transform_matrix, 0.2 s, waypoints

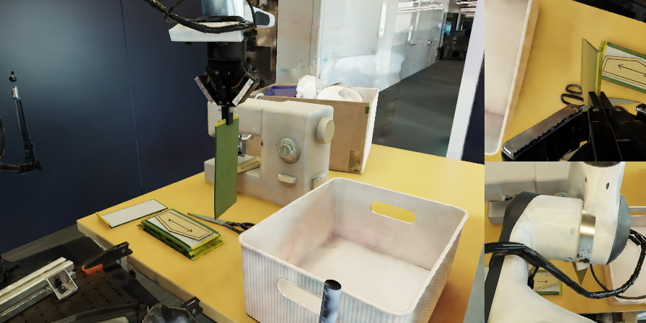R 529 -9 331, -1 -2 -100, -41 91 -1, 4. Camera 73 -566 493, 63 70 -33, 75 -66 0
matrix: -0.914 -0.406 -0.015 0.529 -0.406 0.914 -0.017 -0.009 0.020 -0.009 -1.000 0.331; gripper: 0.004

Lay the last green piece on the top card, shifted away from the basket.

matrix: -0.984 -0.176 -0.008 0.512 -0.176 0.984 -0.002 0.051 0.008 0.000 -1.000 0.291; gripper: 0.000
